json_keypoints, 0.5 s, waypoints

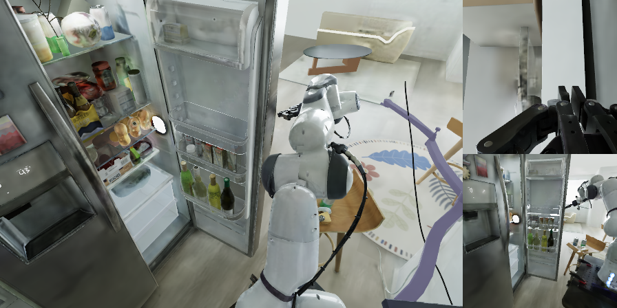R 577 -583 1133, 84 18 -50, -21 98 -1, 10. Camera -66 218 1762, 59 -46 -66, -62 -78 -1
{"arm": {"points": [475.8, -604.6, 1193.9, 580.3, -597.9, 1133.5, 574.0, -568.7, 1133.2]}}

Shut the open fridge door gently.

{"arm": {"points": [501.3, -600.5, 1187.2, 607.2, -588.5, 1130.0, 599.7, -559.4, 1130.0]}}
